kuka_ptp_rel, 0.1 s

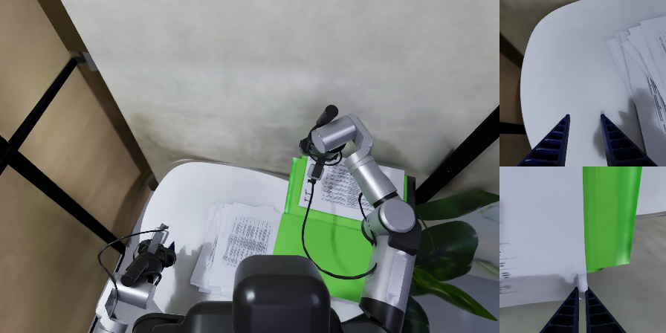R joints -95 -45 64 -50 -83 78 133, 599 -187 310, 26 8 -96, 24 96 15, 9. L joints 23 42 7 -134 36 50 95, 344 311 159, 73 -16 -67, -34 -93 -16, 35. Camera -12 19 1306, 50 0 -87, 0 -100 -1

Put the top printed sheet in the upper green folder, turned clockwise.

R: PTP_REL {A1 0.00, A2 -0.09, A3 -0.03, A4 -0.05, A5 -0.01, A6 -0.01, A7 -0.01}
R: GRIP(0.0)
L: GRIP(36.4)
